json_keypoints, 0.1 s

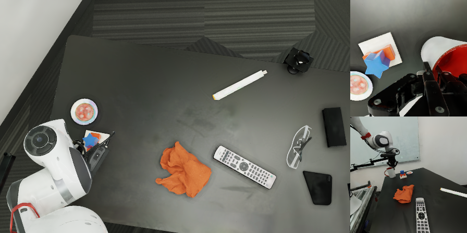R 350 285 117, -6 2 -100, -91 41 6, 8. Camera 257 -17 1308, 22 2 -98, 9 -100 0
{"arm": {"points": [356.9, 282.7, 236.9, 362.6, 279.6, 116.2, 336.7, 291.1, 118.1]}}

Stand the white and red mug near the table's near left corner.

{"arm": {"points": [357.2, 284.8, 236.0, 358.6, 284.4, 115.6, 340.4, 292.5, 117.0]}}
